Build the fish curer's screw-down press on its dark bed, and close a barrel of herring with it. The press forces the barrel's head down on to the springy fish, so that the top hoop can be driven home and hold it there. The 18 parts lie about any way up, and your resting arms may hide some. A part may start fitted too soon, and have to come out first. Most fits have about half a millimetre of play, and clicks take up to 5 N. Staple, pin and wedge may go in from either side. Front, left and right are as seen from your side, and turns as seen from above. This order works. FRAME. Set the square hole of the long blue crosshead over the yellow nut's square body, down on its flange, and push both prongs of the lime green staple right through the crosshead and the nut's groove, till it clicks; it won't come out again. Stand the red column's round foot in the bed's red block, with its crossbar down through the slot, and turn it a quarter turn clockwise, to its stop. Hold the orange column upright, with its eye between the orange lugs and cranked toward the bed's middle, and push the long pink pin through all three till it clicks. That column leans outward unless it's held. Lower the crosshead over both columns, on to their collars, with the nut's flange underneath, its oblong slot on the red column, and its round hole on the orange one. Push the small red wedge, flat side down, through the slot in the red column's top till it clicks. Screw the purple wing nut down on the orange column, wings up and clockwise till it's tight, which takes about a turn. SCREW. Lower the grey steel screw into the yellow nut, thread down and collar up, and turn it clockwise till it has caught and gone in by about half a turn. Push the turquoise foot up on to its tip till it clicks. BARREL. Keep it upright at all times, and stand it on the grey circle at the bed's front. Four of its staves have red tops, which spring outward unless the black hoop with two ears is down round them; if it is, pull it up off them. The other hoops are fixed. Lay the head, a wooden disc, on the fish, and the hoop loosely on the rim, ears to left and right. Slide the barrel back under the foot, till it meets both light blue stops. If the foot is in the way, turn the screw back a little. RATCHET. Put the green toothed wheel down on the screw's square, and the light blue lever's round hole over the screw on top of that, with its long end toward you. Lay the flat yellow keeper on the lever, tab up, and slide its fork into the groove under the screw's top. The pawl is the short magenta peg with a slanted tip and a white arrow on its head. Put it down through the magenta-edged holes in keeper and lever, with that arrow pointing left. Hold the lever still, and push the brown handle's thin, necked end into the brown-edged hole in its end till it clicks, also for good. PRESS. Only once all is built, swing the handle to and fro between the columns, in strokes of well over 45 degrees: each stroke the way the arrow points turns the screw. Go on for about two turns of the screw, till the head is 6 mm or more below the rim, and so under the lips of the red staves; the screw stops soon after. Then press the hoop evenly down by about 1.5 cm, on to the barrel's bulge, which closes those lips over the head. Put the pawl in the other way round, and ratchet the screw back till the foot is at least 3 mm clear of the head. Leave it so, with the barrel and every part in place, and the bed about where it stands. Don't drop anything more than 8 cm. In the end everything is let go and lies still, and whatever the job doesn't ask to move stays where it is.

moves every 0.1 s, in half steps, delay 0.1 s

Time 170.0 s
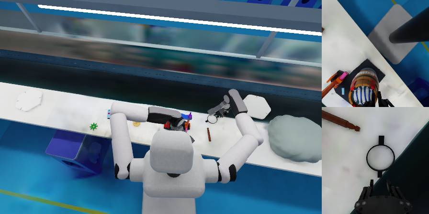C562 R609815395500600500462500592034e614726319 L516798348502600500425501434007e439701347

L498508496
hold
hold
hold
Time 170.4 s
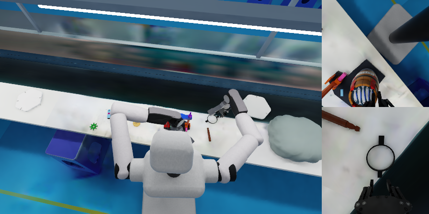C562 R609815395500600500462500592034e614726319 L516799348502600500425501434007e439702347

L500504500
L500506500
L500508500
L500508502
L500506500
hold
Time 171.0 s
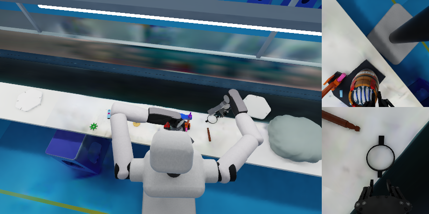C562 R609815395500600500462500592034e614726319 L516800348501600500425501434007e439703348

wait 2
L502500500500500500514
L500500500500500500507
L500500500500500500505
hold
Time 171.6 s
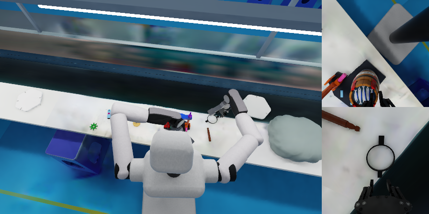C562 R609815395500600500462500592034e614726319 L516800348502600500425502434014e439703348

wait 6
L502496496
L506490492
L517466475
L526446461
L473458487500504500540
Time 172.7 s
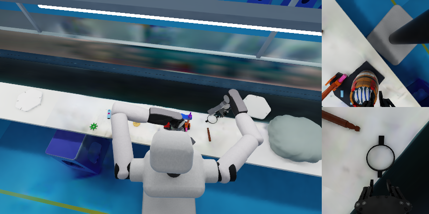C562 R609815395500600500462500592034e614726319 L518796345501600500425501434013e438701347

L413478518500506500540
L374492540500504502540
L372496539500504500526
L374498540500504500515
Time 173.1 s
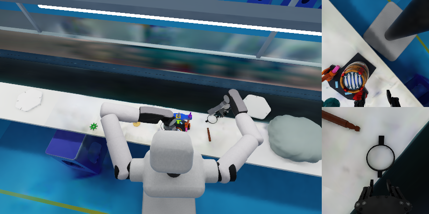C562 R609815395500600500462500592034e614726319 L502792349502600500422501437060e425696343

L374500540500504502506e409472441
L376504544500504502500e421478440
L378508550500504500500
L381518556500504500500
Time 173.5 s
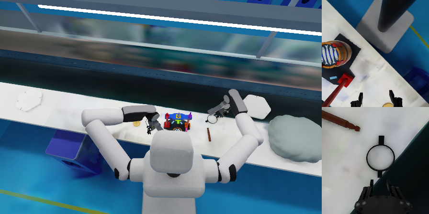C562 R609815395500600500462500592034e614726319 L474794358502600500418501442070e406692331

L383524558500504502500
L391536562500506502500
L397544567500506500500
L417556566500506500500
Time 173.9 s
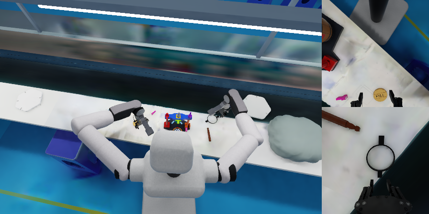C562 R609815395500600500462500592034e614726319 L453800370501600500415501448070e399695325

L435562563500506502500e507546516
L457558550498506502500e513548519
L470550540498504500500
L483532529
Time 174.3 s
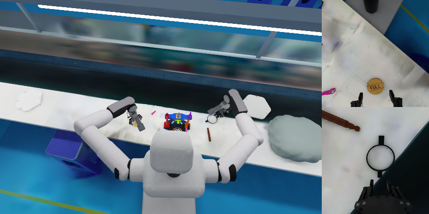C562 R609815395500600500462500592034e614726319 L443812381500600500412500452070e400701327

L489518519
L497508510
L500502504
hold
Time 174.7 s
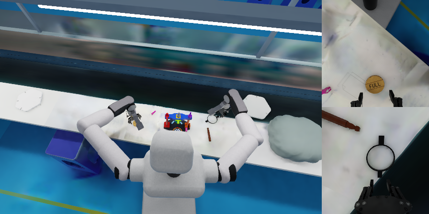C562 R609815395500600500462500592034e614726319 L441814383500600499412500452070e402703329

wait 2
L502504502
L502512500
L500528500
L500538500
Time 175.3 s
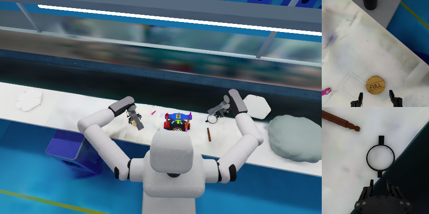C562 R609815395500600500462500592034e614726319 L442816384500600500412500452070e403704329

L500540498
L500536498
L498528498e502522502
L496520498e500520498
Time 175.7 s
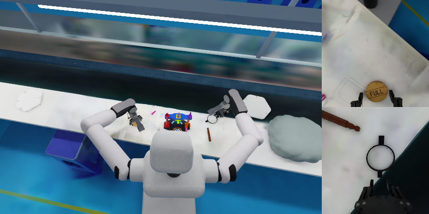C562 R609815395500600500462500592034e614726319 L442823383500600500412500452070e405708331

L498510500
L498504500
L500500502500500498460
L500500502500502498460
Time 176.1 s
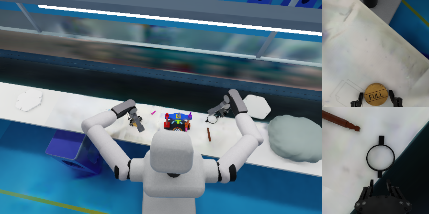C562 R609815395500600500462500592034e614726319 L442825383501600499412500452061e405710331

L498500502500500500460
L498500500500500500460
L500500500500500500460
hold
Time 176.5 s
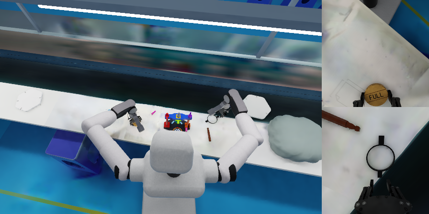C562 R609815395500600500462500592034e614726319 L442825383501600500412500452060e405709331

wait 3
L500490500
L500480500
L504458498
L506440496
L533434470502506500490
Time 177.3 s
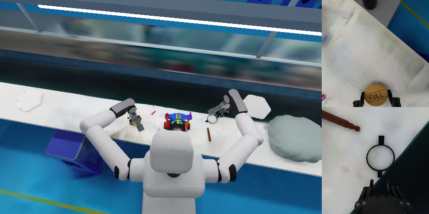C562 R609815395500600500462500592034e614726319 L442820383501600499412500452060e403707329

L555438447502510500490
L580442422500516498490e479486477
L586442416500518498490e483490483
L594444413500520498490
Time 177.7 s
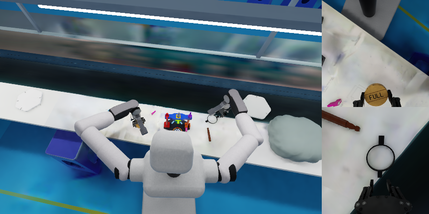C562 R609815395500600500462500592034e614726319 L453808371500600499409500459060e399702326

L596446415500520500490
L604448425502522500490
L611452432502522498490
L617456448500524500490
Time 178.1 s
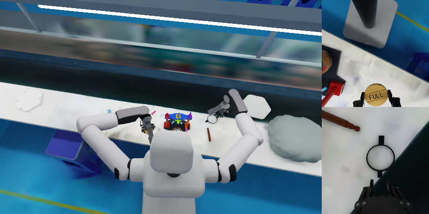C562 R609815395500600500462500592034e614726319 L472798355501600500404500471060e403699329

L624460458500526500490e594468567
L631468479502528500490e614468568
L630474499504526500490
L631484519502524500490
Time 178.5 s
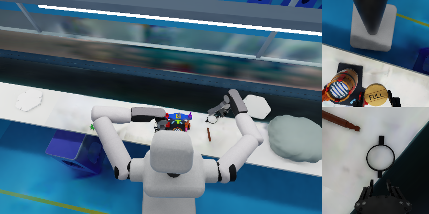C562 R609815395500600500462500592034e614726319 L500790349501600500400501490060e424695341

L632490529500526500490
L600512527500518502490e611494524
L569530516502510500490e585492512
L527532511502506502490
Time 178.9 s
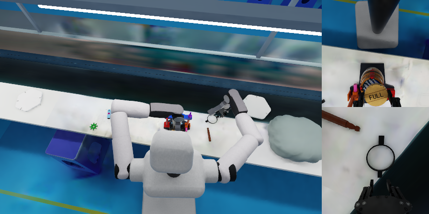C562 R609815395500600500462500592034e614726319 L520791353501600499400502503060e442695347

L504526506
L498516502
L498506500e506492500
Le506490500
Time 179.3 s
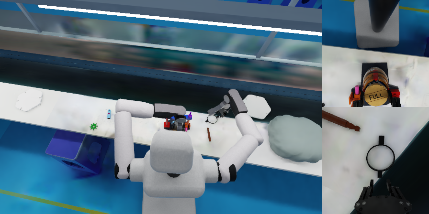C562 R609815395500600500462500592034e614726319 L522795353501600499400501505060e447695348

hold
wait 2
L500504500
L500508500
L500508500
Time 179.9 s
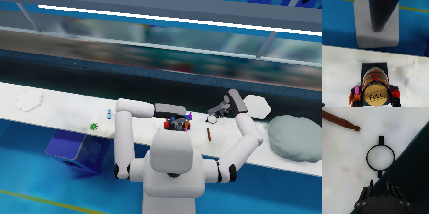C562 R609815395500600500462500592034e614726319 L522795354501600500400501505060e448694348

L498508500e508488500
L500508500e510486497
L498506502502500502490
L500508500
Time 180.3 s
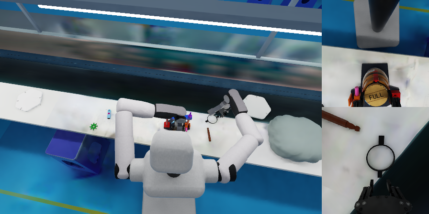C562 R609815395500600500462500592034e614726319 L522797353500600500400500505060e449693348

L500508500
L500506500
L500500500
hold
L500498500
hold
L500500500500500500514
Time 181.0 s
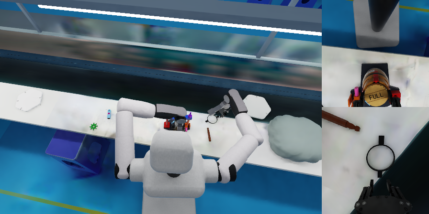C562 R609815395500600500462500592034e614726319 L522797353500600500400500505060e450693348

L500500500500500500511
L500500500500500500510
hold
hold
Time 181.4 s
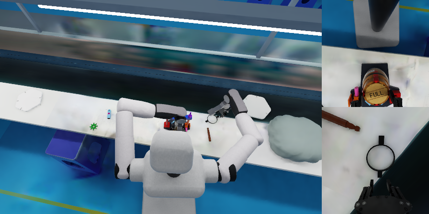C562 R609815395500600500462500592034e614726319 L522797353500600500400500505070e450693348

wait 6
R500506502
R500512502
R500526500
R500536498
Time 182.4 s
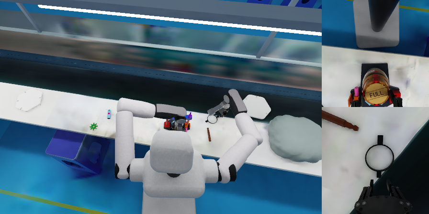C562 R609816396500600500462500592034e613726320 L522797353500600500400500505070e450693348

R500538496e491502510
R500536496e491498510
R504524498
R502516500
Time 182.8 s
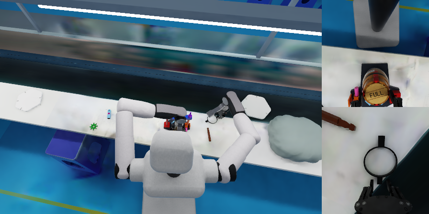C562 R608823395500600500462500592034e611727321 L522797353500600500400500505070e450693348

R500510500
R500506498
R500504498500500502467
R500502498500500502467
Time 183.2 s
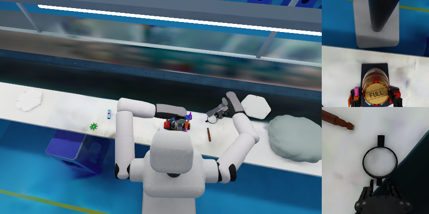C562 R608824396500600500461500592023e610728322 L522797353500600500400500505070e450693348

R502502496500500500478
R502502496500502500488
R500502498500500500488
R500502498500500500488
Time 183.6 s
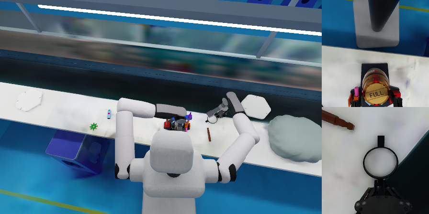C562 R608824396500600500462500592013e611728322 L522797353500600500400500505070e450693348

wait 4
R500494500 L500490500
R500484500 L500482500
R500462500 L494452500
R500440502 L488428499
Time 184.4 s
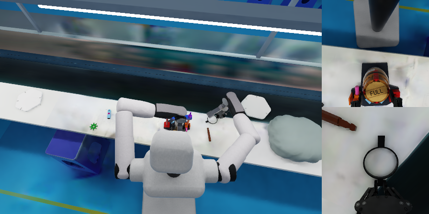C562 R608822394500600499462501592013e613726320 L521793353500600500400500505070e446691347

R493418486502502500490 L440454507502498500460
R488408469502504500490 L392496512502498500460
R481400449502506502490e557442441 L362520511498496500460
R479396437502508502490e557438431 L364522509498496500472e390490462
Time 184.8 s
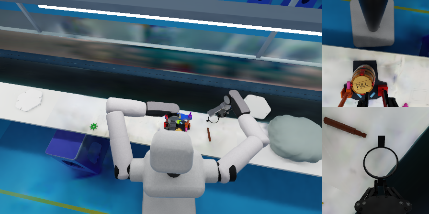C562 R606809389500600499464501593013e619721314 L508789355500600501400500504034e435686344

R468400428504510498490 L364522511500494500483e394496455
R450410426504510500490 L364522509500494500493
R424436424502510500490 L366522509
R414452430502512498490 L366522509498496500500
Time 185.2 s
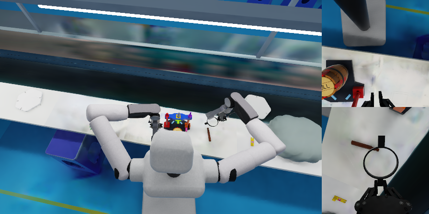C562 R596791372500600499474501597013e628710302 L478793358500600501400500502012e412688333

R397472435502512500490 L366522509498494500500e400544423
R393486439502512502490 L368524509498492500500e404554417
R389494438502512502490 L370526507498492498500
R387496436500512500490 L368524509500494498500
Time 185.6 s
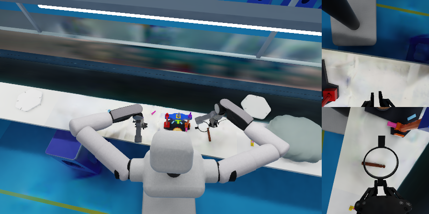C562 R578788360500600500484500599013e629707300 L454797360500600500400500500012e396693320

R385496436500512500490 L366524509498492498500
R385498438500510502490 L366524511498492500500e456542426
R385498436500510502490e461504568 L364524513500492500500e465542434
R383498438500512500490e437424593 L366526509500492498500
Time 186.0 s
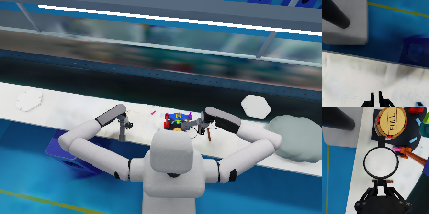C562 R553788346499600499497501600013e623706311 L425802363500600500400500497012e386700305

R400496497502510498490 L366524509500492500500
R415492558506516494490e395402607 L364524509500492500500
R442508577506514492490e408434585 L366524509498494500500
R466524574506508494490e431468558 L364524507498492502500
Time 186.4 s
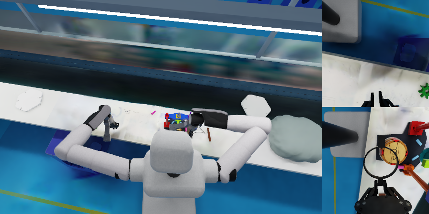C562 R538789346497600498503502600013e613699324 L402806365501600501400501495012e383703299

R488528539 L364524509498492502500
R499522512 L364524509498494500500
R500512500 L372522509
Re486472505 L378522506498494502500
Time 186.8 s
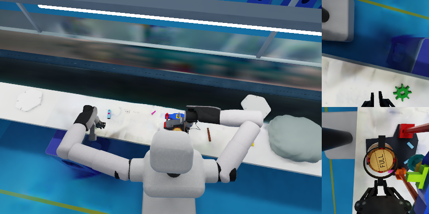C562 R535793352499600500505501600013e605696330 L376811368501600500400501492012e385705302

R500498504e484460505 L402518505498494502500e520522543
R505494512 L416516502e520526539
R501494510 L448512501
R498496506 L464508498
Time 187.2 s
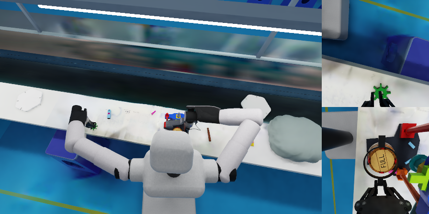C562 R535794352499600499505501600013e603692331 L358814370501600500401501490012e388709310

Re486472503 L484506499
Re486472503 L492504498
R504496508
hold
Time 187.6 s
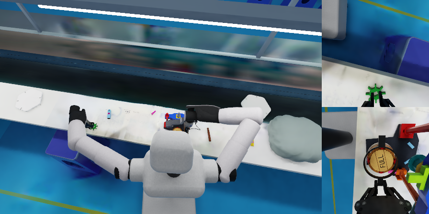C562 R535793353500600500505500600013e602690331 L355814370501600500401501489012e390710313

hold
hold
hold
hold
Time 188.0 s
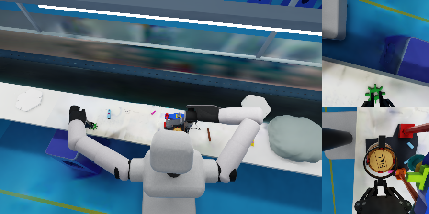C562 R535793353499600500505500600013e602689331 L355814369501600500401501489012e390710313

hold
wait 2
R500504500
R500510502
R500514500
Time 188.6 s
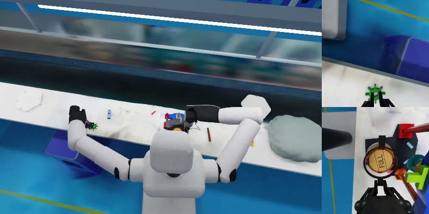C562 R535794353499600500505500600013e601688331 L355815369501600499401501489012e390711313

R502518498e482486509
R500514498e478478507
R504506504
hold
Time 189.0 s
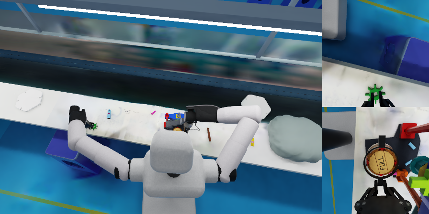C562 R535796353499600500505501600013e599687332 L355815369501600499401501489012e390711313

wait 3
R500504500
R500508500500502498490
R500508498
R500508496
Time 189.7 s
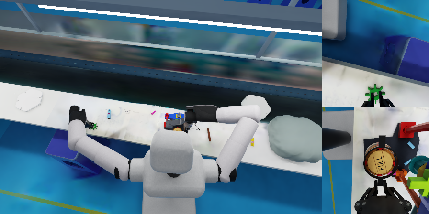C562 R535797353500600500506500600013e598687333 L355815369501600499401501489012e390711313

R500508496e490492503
R500508498e490490503
hold
hold
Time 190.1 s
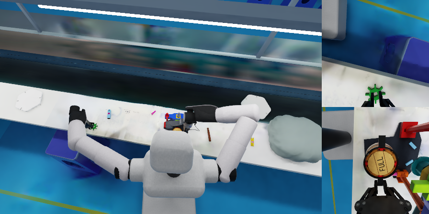C562 R535798353500600500506500600013e597686333 L355815369501600499401501489012e390711313

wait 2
R500500500500500500520
R500500500500500500520
R500500500500500500517
R500500500500500500505
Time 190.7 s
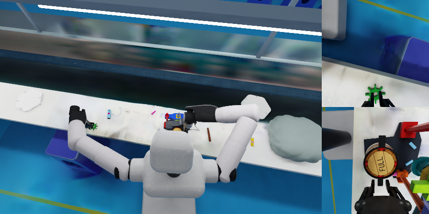C562 R535798353500600500506500600031e597686333 L355815369501600499401501489012e390711313

hold
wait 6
R508498500
R516496499
R534494494498490500528
